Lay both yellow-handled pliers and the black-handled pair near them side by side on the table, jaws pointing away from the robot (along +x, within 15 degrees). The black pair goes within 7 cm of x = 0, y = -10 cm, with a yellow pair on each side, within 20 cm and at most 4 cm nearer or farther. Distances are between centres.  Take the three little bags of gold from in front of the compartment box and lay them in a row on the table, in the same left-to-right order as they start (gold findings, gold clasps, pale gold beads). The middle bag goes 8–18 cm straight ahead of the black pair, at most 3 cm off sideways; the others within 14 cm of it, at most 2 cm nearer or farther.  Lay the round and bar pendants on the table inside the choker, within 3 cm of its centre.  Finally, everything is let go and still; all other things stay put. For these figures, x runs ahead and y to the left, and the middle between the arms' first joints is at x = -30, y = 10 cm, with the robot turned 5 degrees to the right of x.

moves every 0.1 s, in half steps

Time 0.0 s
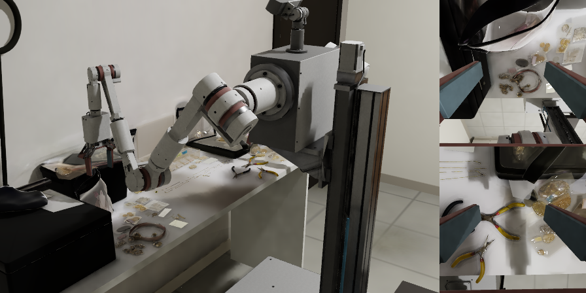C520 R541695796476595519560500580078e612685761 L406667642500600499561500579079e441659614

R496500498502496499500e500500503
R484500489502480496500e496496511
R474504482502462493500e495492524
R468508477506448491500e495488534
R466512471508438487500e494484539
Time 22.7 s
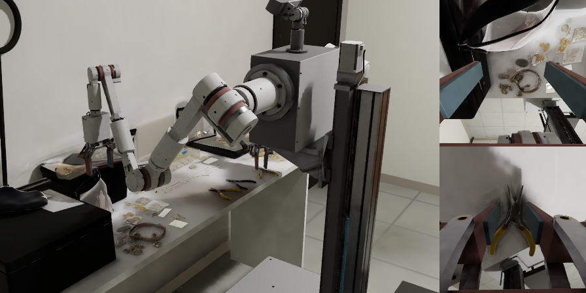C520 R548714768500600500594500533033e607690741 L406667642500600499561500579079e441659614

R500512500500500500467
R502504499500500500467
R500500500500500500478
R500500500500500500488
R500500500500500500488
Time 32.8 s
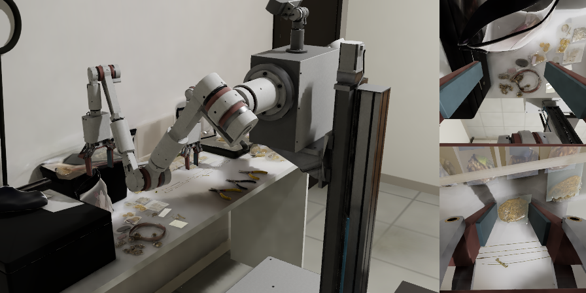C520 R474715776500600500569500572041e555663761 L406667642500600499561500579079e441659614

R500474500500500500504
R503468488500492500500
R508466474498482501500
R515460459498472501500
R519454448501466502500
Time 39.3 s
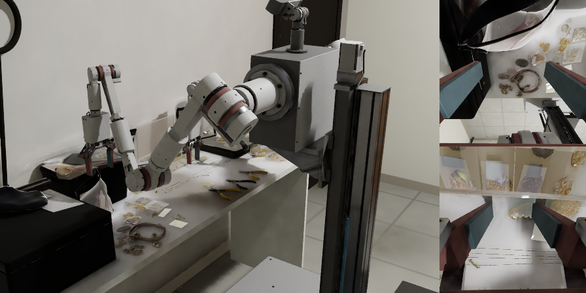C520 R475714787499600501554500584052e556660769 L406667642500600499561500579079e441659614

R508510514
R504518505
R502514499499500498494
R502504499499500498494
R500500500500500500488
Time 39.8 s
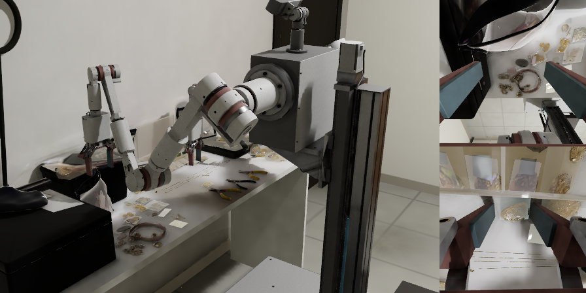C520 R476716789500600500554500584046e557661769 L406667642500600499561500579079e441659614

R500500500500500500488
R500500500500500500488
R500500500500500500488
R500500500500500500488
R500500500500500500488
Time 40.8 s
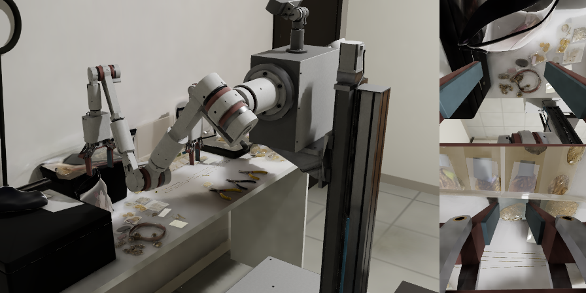C520 R476715789500600500554500584035e557661769 L406667642500600499561500579079e441659614

R506468488
R512466476
R521460462500498500500
R527456450500496500500e504518475
R515474469e502512479
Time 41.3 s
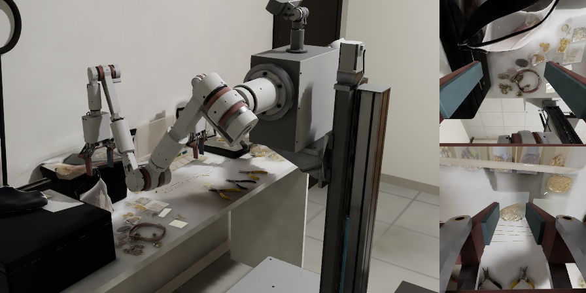C520 R481704781501600500553500585035e558662767 L406667642500600499561500579079e441659614

R502494489
hold
hold
R508506487e507510492
R527518450e522530476
R551530405502500499500e542554456
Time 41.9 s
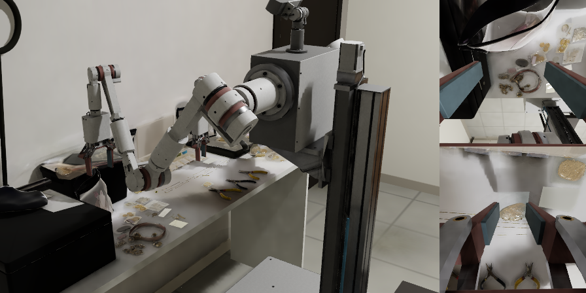C520 R485706774500600501553499585035e561667763 L406667642500600499561500579079e441659614

R569536374e554564442
R576530364e561562438
R572522379e555552444
R549514421e539532461
R521506467e518514484
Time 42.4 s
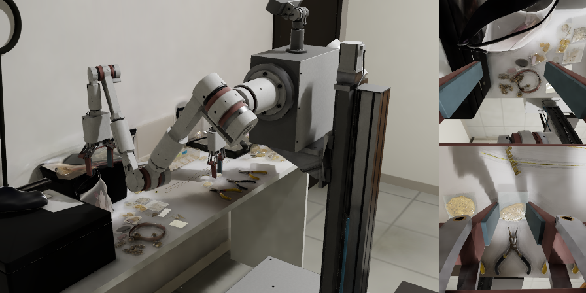C520 R501712746501600501552499585035e573679750 L406667642500600499561500579079e441659614

R504502492
hold
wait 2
R500512500
R500524503
R501518502
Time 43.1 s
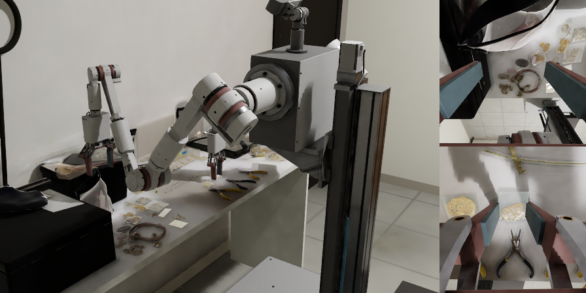C520 R500714746500600501553499585035e573680750 L406667642500600499561500579079e441659614

R500506500498500501516
R500502500498500501516
R501500502500500500512
R500500500
hold
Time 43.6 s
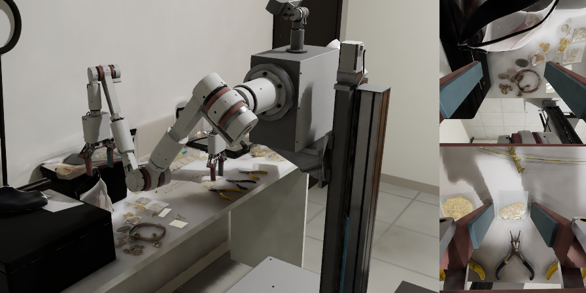C520 R501715746500600500553500585049e574680750 L406667642500600499561500579079e441659614

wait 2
R500486500
R500474500
R497468512500502500519
R493466528500502500519
R488460544500502500513
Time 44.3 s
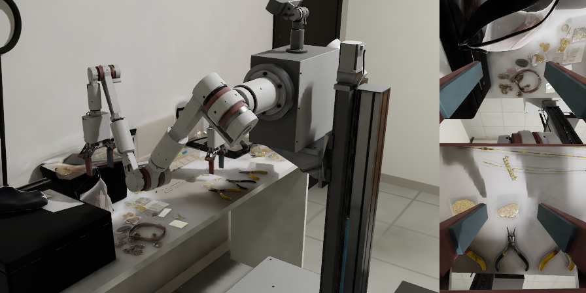C520 R500708749500600500553500585066e571678752 L406667642500600499561500579079e441659614

R483454555500504500500
R490472537
R496492511
hold
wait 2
R493504520e502496509
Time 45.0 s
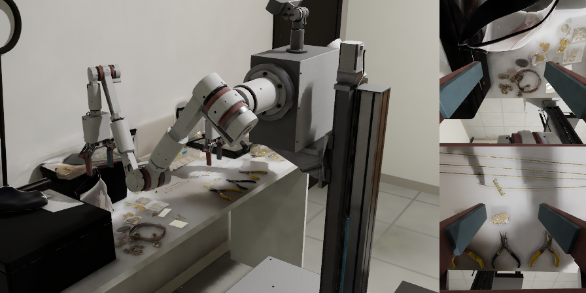C520 R498704756500600500555500584067e567673758 L406667642500600499561500579079e441659614

R472516570e495486531
R457530627e491470554
R455534668e487458570
R465530678e487454570
R480524654e490458560
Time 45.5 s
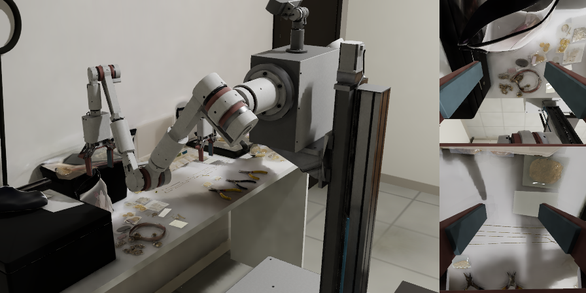C520 R488712791501600500554500584067e565666770 L406667642500600499561500579079e441659614

R491514599e494472539
R497504540e499488516
R500500507
hold
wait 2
R491510504500502500500
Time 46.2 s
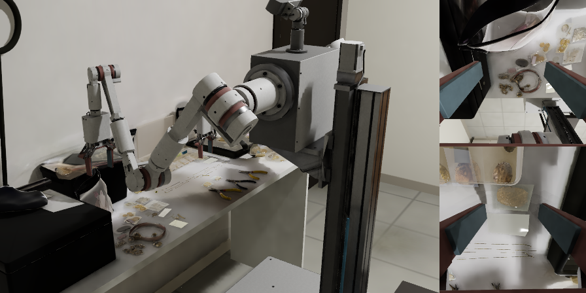C520 R488713801501600500555499583067e564663775 L406667642500600499561500579079e441659614

R484518509500504500500
R485516506
R492514503
R498516501
R502510499500502500494
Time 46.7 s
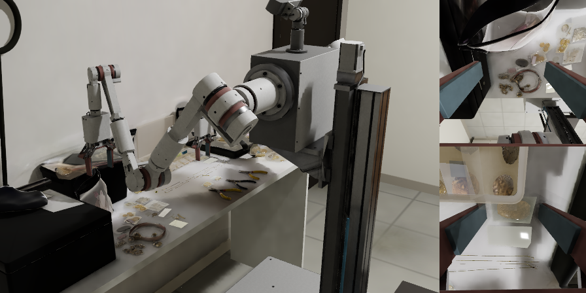C520 R485716803501600500556500583066e563662775 L406667642500600499561500579079e441659614

R502502499500502500494
R500500500500500500488
R499500498500500500488
R500500500500500500488
R500500500500500500488
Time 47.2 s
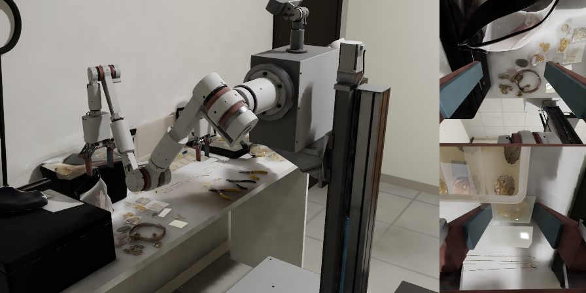C520 R485716802500600500556500583054e563662774 L406667642500600499561500579079e441659614

R500500500500500500488
R500500500500500500488
R500500500500500500494
R500500500500500500494
R500488500500500500494
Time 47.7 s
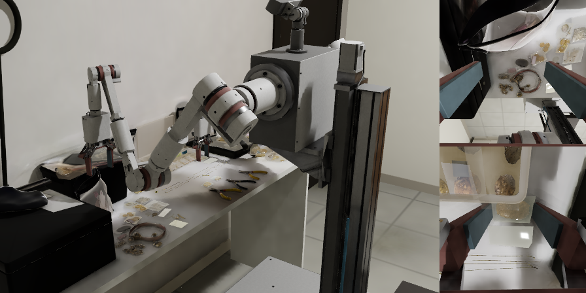C520 R485716802500600500556500583053e563662774 L406667642500600499561500579079e441659614

R500474500500500500504
R507468490
R512466476501496502500
R521460462501492502500
R529456451500492500500
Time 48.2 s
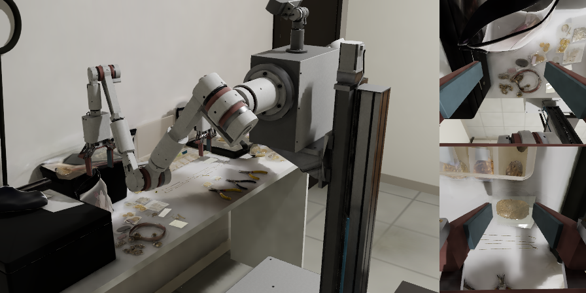C520 R488707796500600501553499585053e564663774 L406667642500600499561500579079e441659614

R516474471
R502494493
hold
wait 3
R508504487e506508495
R527516453e525530479
